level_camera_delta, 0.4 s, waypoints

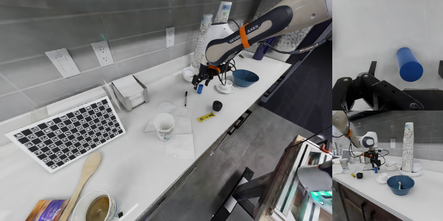R 233 453 624, 0 100 0, -88 0 -47, 88. Camera 495, 1 74 68, 100 -1 0

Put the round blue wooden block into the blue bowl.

R501500497500500500500
